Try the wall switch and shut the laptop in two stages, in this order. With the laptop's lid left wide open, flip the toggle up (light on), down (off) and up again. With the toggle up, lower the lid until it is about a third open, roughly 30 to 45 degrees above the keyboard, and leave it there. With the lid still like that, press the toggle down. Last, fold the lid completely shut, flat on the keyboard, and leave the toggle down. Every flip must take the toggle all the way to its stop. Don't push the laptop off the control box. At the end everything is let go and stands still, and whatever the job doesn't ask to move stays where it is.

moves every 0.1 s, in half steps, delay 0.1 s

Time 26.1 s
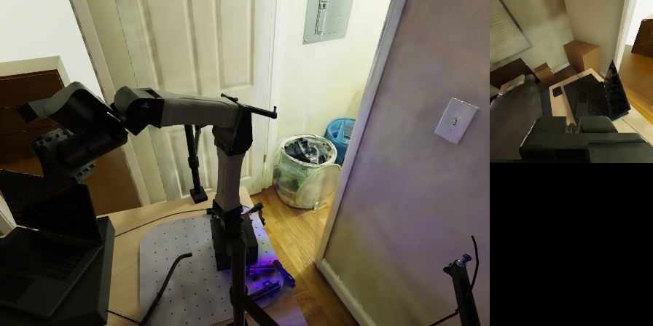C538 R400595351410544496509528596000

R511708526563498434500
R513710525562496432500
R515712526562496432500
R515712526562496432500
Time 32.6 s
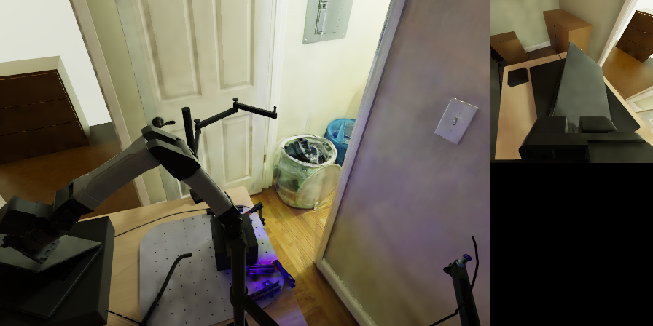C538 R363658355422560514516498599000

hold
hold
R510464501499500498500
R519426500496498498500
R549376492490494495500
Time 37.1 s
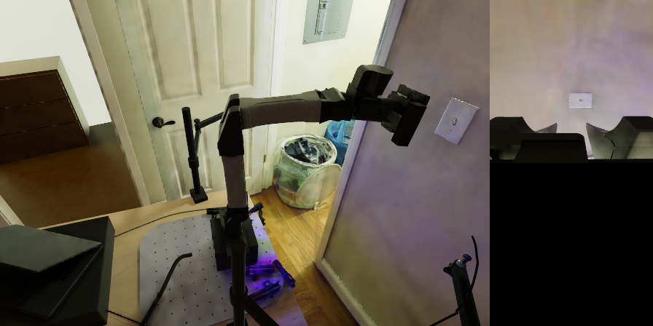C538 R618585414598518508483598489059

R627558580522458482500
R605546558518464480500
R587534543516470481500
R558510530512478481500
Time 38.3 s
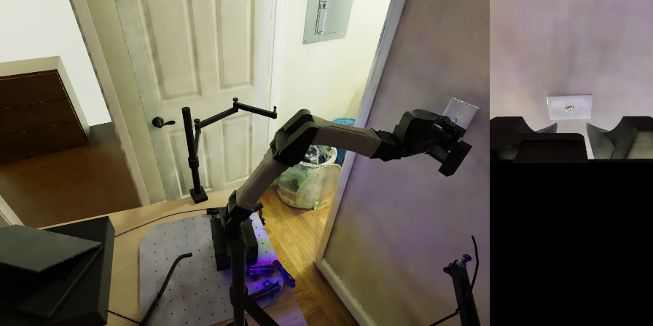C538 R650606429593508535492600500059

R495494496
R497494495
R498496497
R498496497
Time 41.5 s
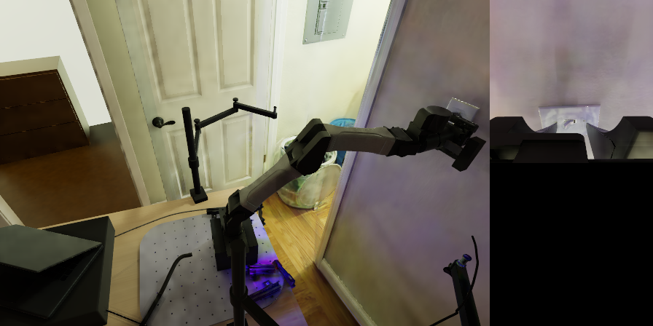C538 R661606435593509537491600499059

R498488497
R496488498
R496488498
R496488498
R496488498
R496488498
R496488498
R496490498
R496490498
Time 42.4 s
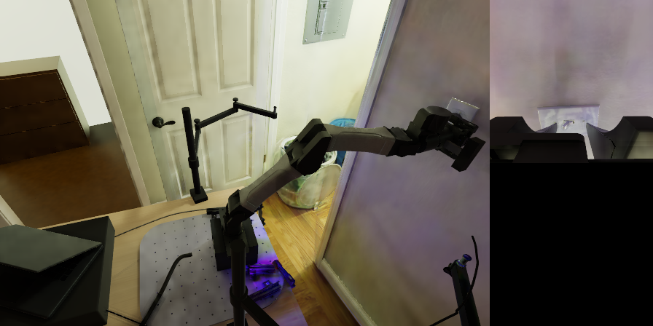C538 R661606435593509536491600499059

R497490499
R496488498
R496488498
R496488498
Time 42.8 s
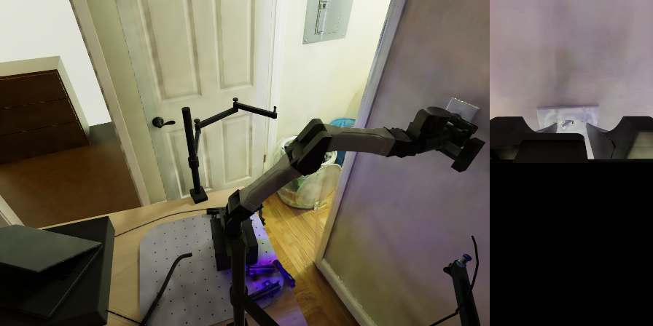C538 R661607435593508536491600499059

R497490499
R496490500
R496490500
R501502502499500503469
R504512502499500505469
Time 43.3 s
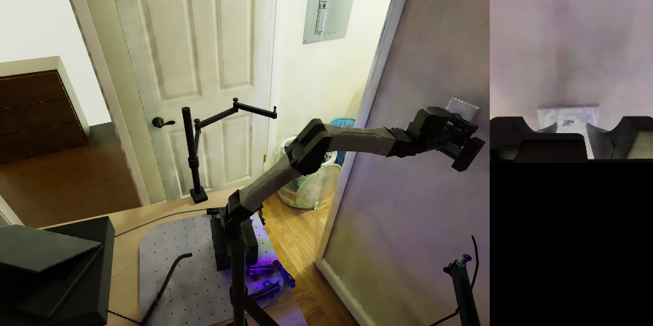C538 R661607435593508536492600499054

R508524505498500508480
R509540504497500514500
R513556506494500518500
R513558506495500519500
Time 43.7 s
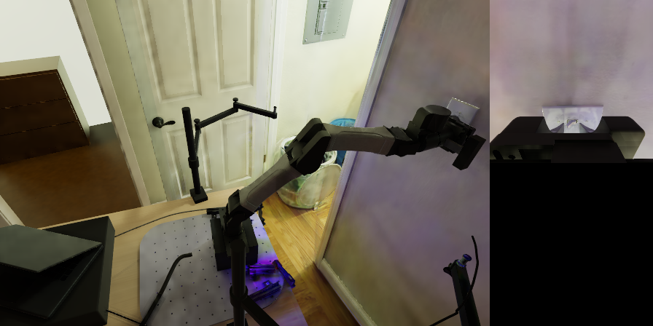C538 R661605435593507536493600499029

R515554505496500516500
R509556504497500518500
R505560501497500518500
R500562500495500519500
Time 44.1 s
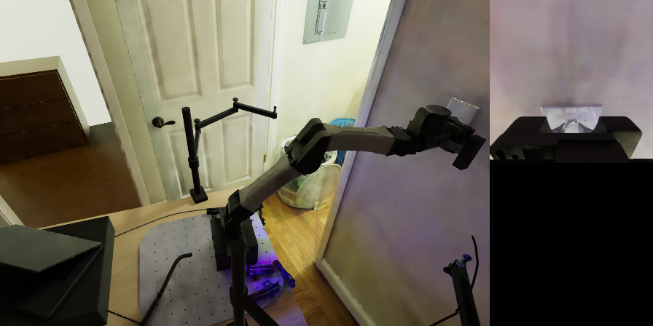C538 R661605435593507536493600498027

R497564499495500519500
R499564498495500519500
R503560501497498518500
R504556502497498518500
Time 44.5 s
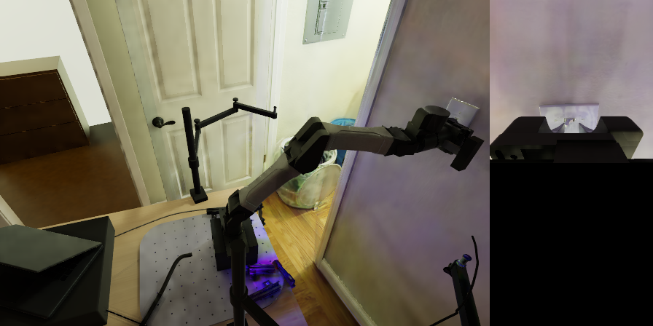C538 R660606434593509535492600497028

R504556502497498518500
R504556502497498518500
R505556501496498516500
R504554502498498515500
R504552502498498515500
R504550502498500515500
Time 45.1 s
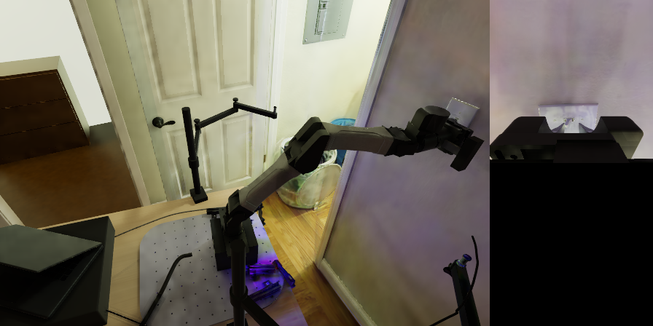C538 R660607434593510535491600497028

R504540502498500513500
R505526501500500507500
R506520499
R506518499
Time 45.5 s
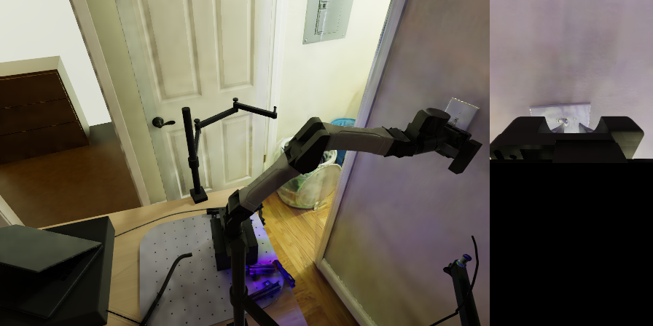C538 R660610434592514535487599496029

R478498495
R449476489500504504500
R409436485498510504500
R382378482495516496500
R362298469493524476500
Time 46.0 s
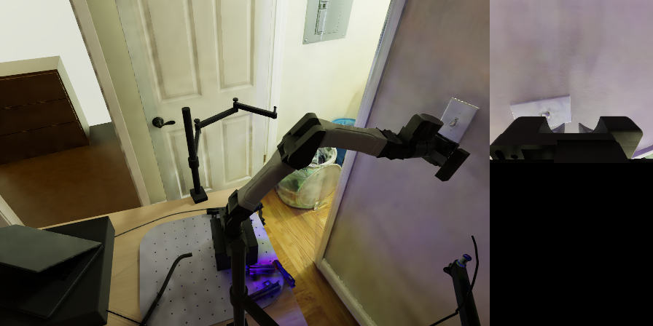C538 R651621433589529534471595494028

R349246463492528463500
R342250451490532460500
R343292441488536468500
R349352420486540480500
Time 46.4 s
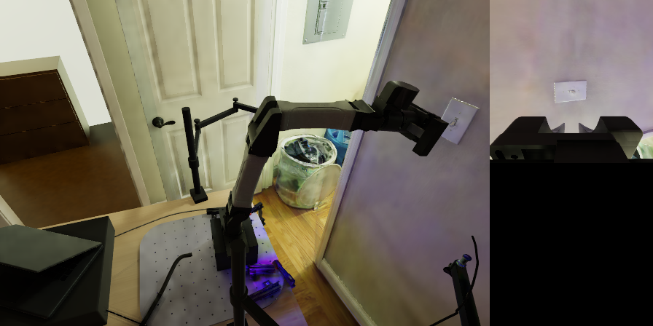C538 R628594427594526523476597491028

R355396407485544490500
R357424395484546496500
R354432382482548494500
R349436369480552494494
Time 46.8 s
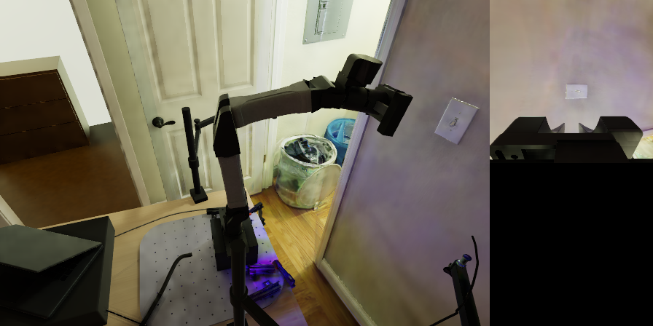C538 R604582416596527505474595486028

R347440363480554494494
R347450363479556496494
R349462365478556499500
R348478368477560504494
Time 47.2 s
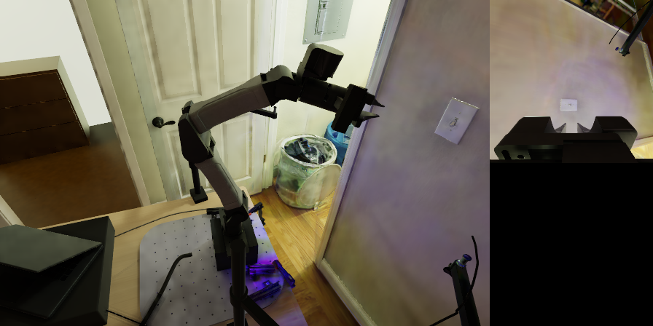C538 R580578396593530479466593483020

R345486371476560507500
R342492378476562510495
R338492383475566513500
R339490396476566514500
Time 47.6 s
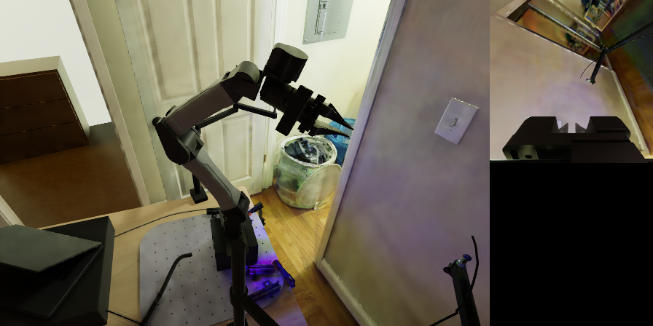C538 R556581376578536449451586485012

R341488407477566516500
R347478417480566517500
R353470427482566516500
R362466438484564516495
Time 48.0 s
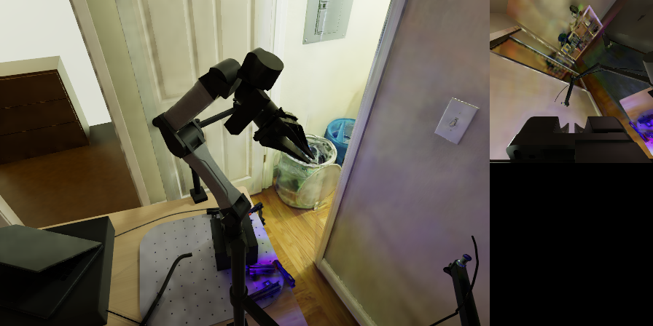C538 R531588361548545425433574501011

R369466441485564518495
R379468442489562521493
R388470439492560521500
R391470435496558521500
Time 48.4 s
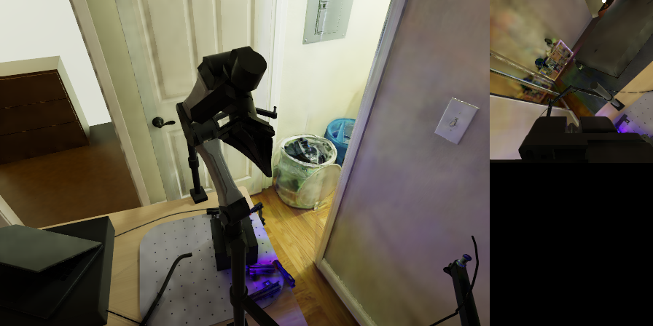C538 R508590352510551414427562529000

R391470432499556517500
R382468429499554514500
R377468424499552514500
R364472425498550513500
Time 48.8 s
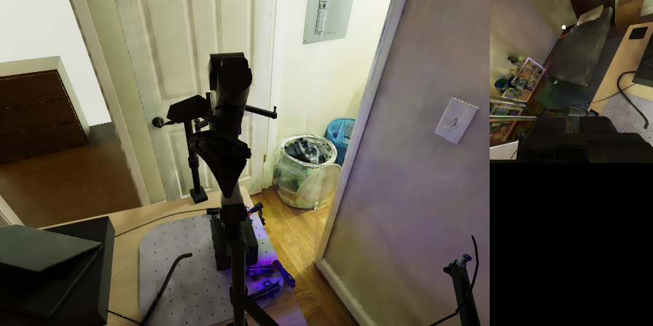C538 R487594343471561426436545562000

R355474426498548513500
R341478434496546512500
R336474438492542514500
R331476445487538517500
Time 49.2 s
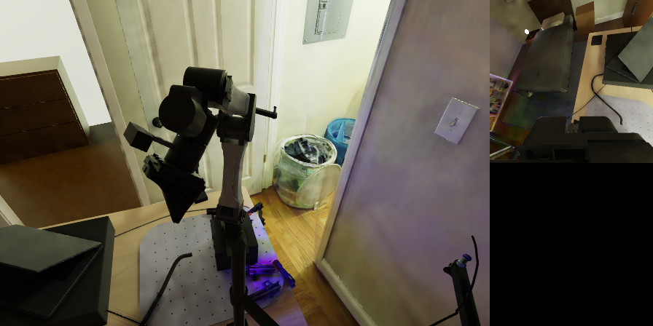C538 R462603336450572453458527587000

R327476445484536519500
R321484454483534522500
R315490460487534524500
R314500470488532526500
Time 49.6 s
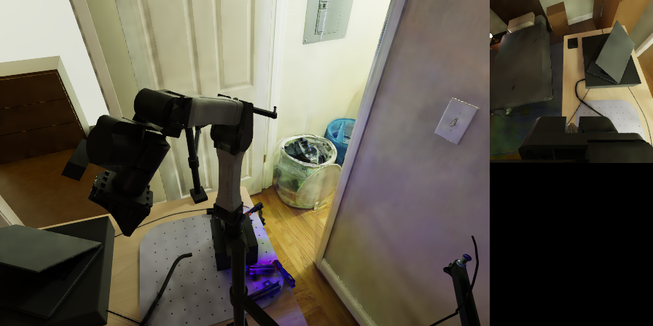C538 R438612336442578475479515597000

R312508478491532528500
R311518492495532534500
R310532502501534537500
R332536503505530539500
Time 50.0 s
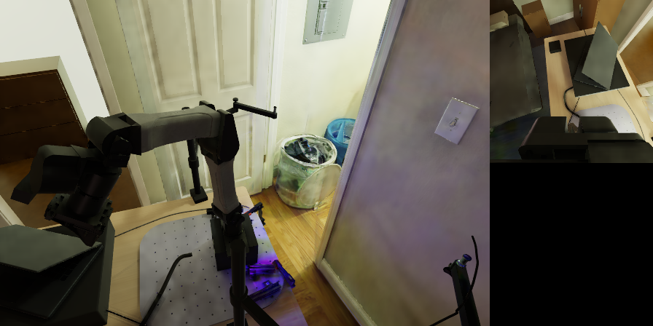C538 R415623340440580492495505600000

R348536500506528541500
R377518493501522541500
R392500488500518542500
R410474482491514540500
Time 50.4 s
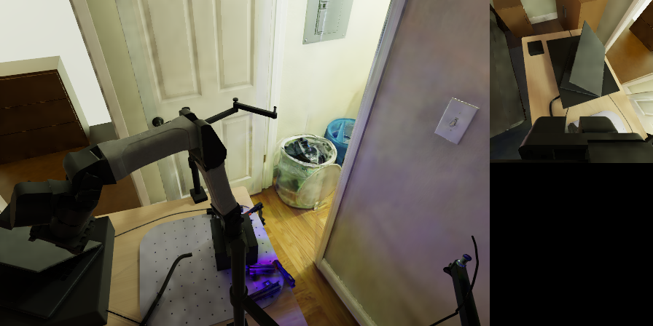C538 R401638344438578509505492600000

R425462480488512538500
R435454478483510534500
R443456478484508531500
R447458478484508528500
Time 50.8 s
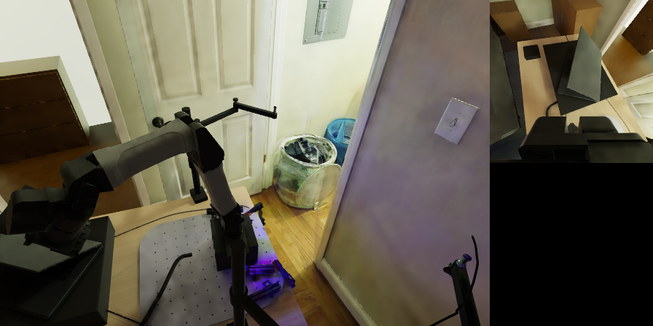C538 R398639345434574513507489599000

R447458478484506528500
R452460478483506526500
R459464478484504524500
R469470479485502518500
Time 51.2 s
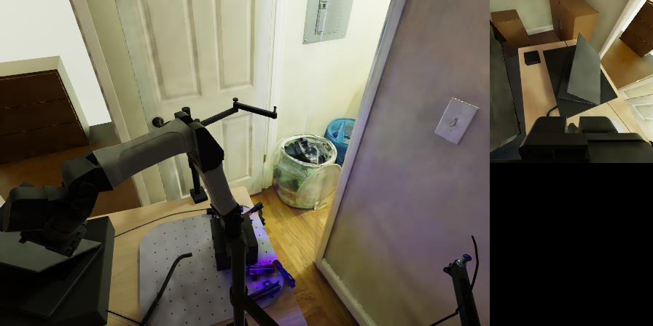C538 R394637344430571513510491599000

R477474481489502513500
R487480487492500510500
R492486491494500506500
R496488493
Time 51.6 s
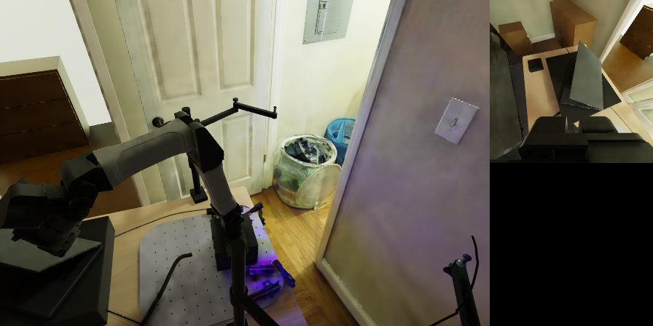C538 R391635343427567511511495599000

R500492496
R502492499
R502494499
R502494499
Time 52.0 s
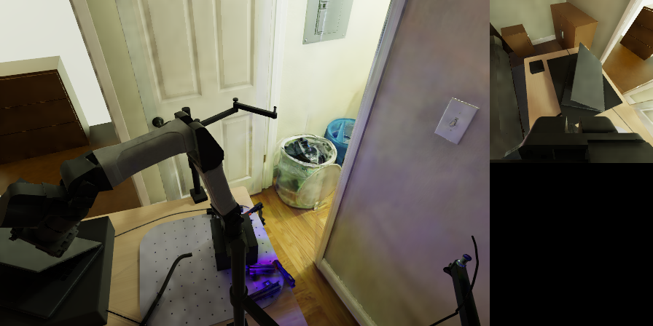C538 R391634342426566510511497599000

R504496500
R504500500
R504500500
R504500500
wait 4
R478512522501502497500
R455524546
R414544575500506496500
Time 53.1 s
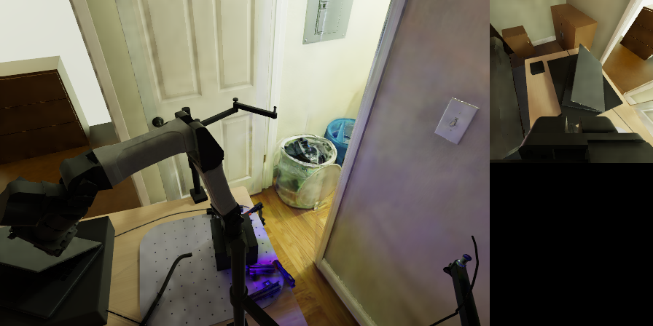C538 R390634343426566510512497599000

R384564593501506495500
R373590579502504492500
R373606556501498490500
R394600506499496491500
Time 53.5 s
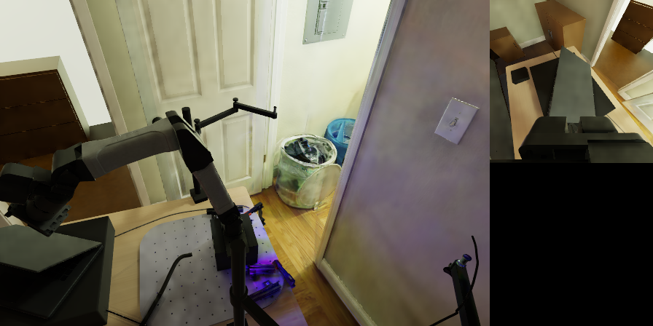C538 R374641361429568518523497597000

R414588470497498495500
R440574443
R458572434497496502500
R473576432
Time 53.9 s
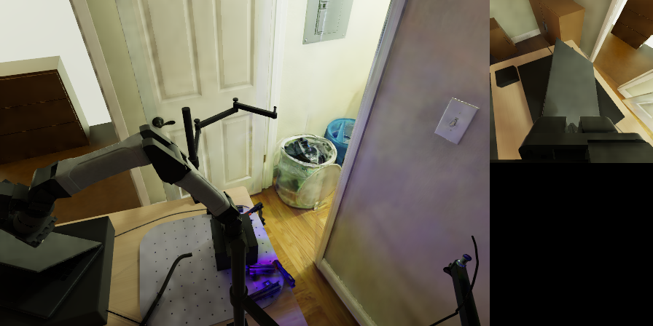C538 R362654361433571520524496597000

R476580433
R477586439
R476594444
R478600448
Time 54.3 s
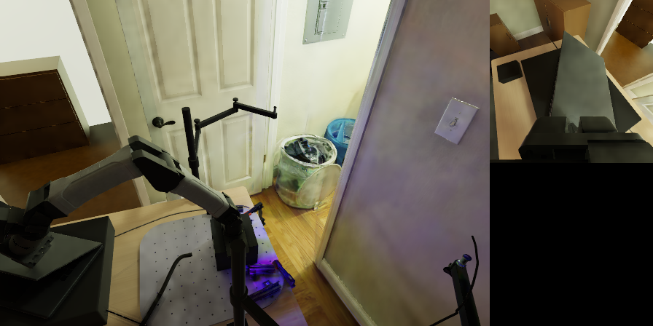C538 R360664352433572518522496598000

R479606454
R486606464
R491606473
R497606483
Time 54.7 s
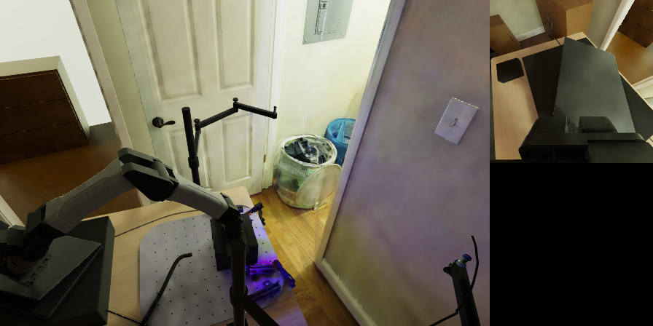C538 R357674346431571517522498598000

R500604488
R504596491
R506590494
R508580498
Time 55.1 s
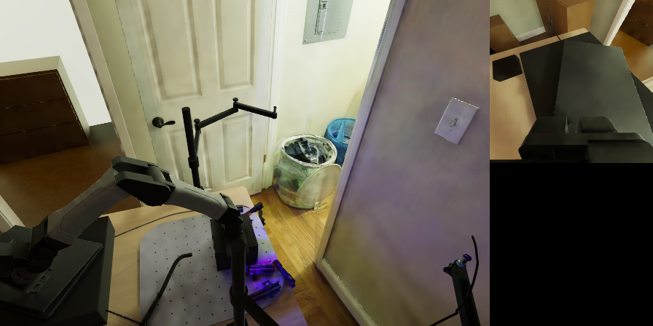C538 R356682345431570516522499598000

R509574499
R512564500504500495500
R512560500504500495500
R514556501506500494500
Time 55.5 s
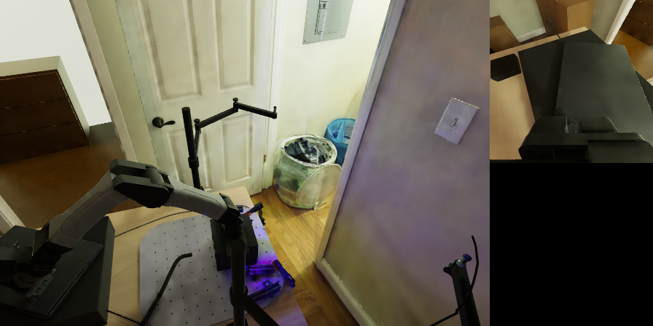C538 R355685344430570516522500598000

R515556502506500494500
R515558502506500494500
R515558502506500494500
R516552504507500491500
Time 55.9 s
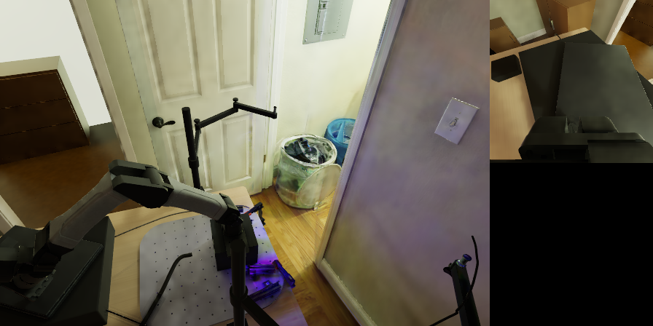C538 R355686344429569516522500598000

R516542504507500491500
R521516504504500491517
R526488501504498491517
R543448498503498489540
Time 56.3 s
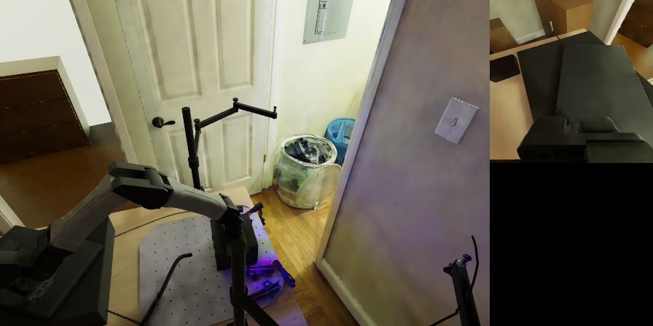C538 R355686345429568518523498597010

R557408487498496489540
R580374478497496490540
R590340467495494496526
R580332470492496502508
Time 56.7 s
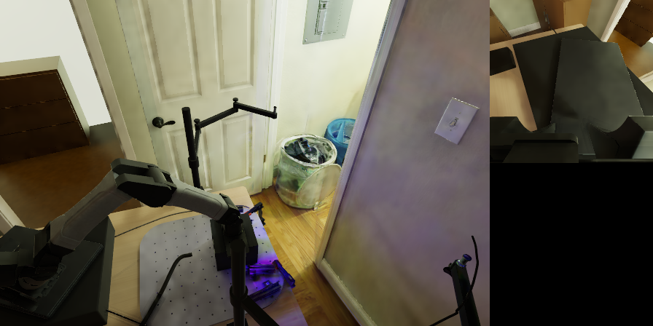C538 R362682344433571521523493597068

R572346484493500504505
R559382502
R548408511
R534430514
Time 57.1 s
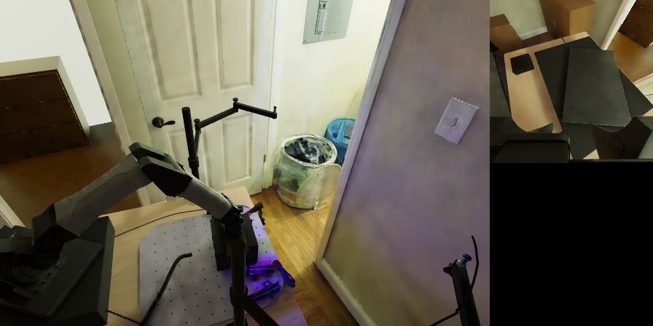C538 R371665338432571517520497598075

R522436513
R511432510496502505500
R506430506495502508500
R503428505493502509500
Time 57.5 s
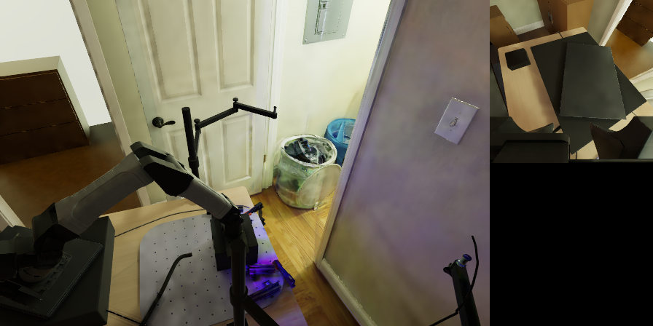C538 R375666339435573519521493598075

R502428503495502510500
R499430503495502510500
R498446501495500510500
R498474501
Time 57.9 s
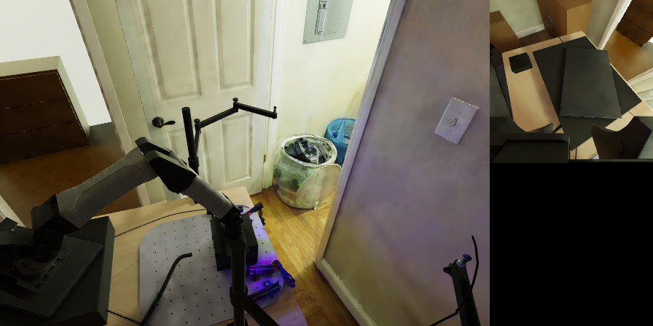C538 R375658340433572518522496597075

hold
R501520502
R501524502504500495500
R501522502
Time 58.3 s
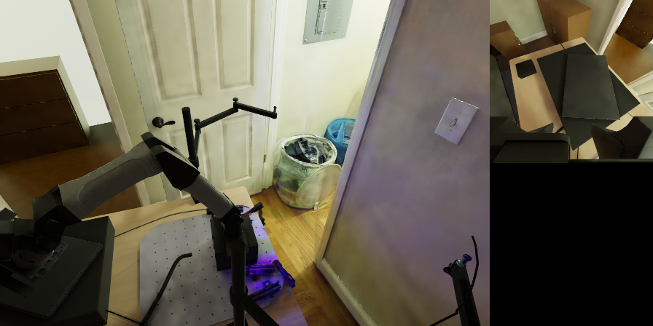C538 R375654340430570517522498597075

R501522502
R501522502
R501522502
R501522502
R502518499
R502514499
R503506501
hold
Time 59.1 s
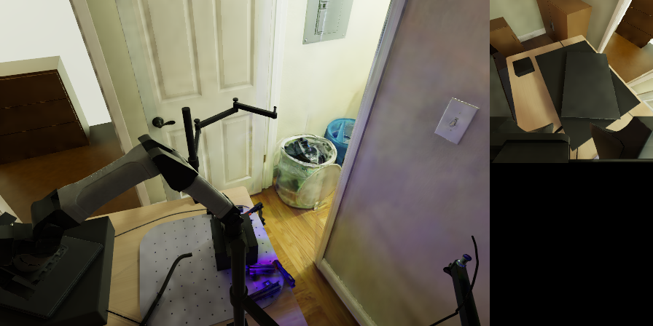C538 R375657340432571518522497597075

hold
hold
hold
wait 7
R500496500
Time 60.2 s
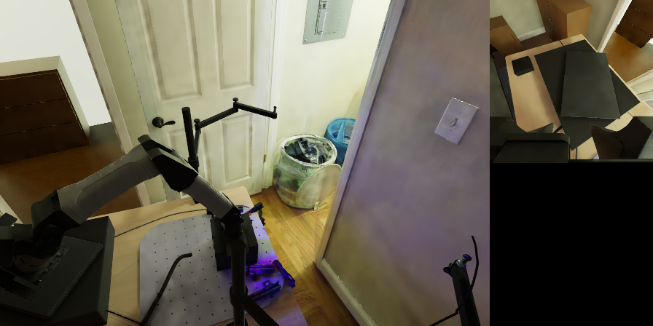C538 R375657340432571518522496597075

R500496500
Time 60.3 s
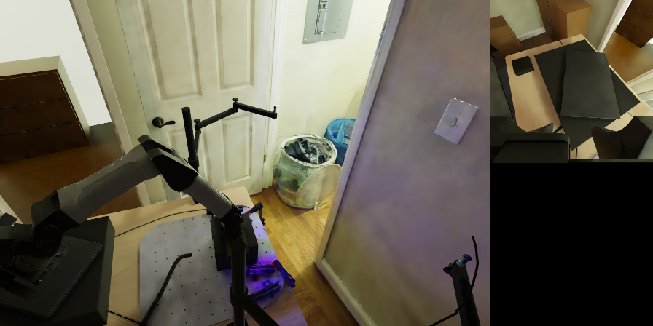C538 R375657340432571518522496597075

done
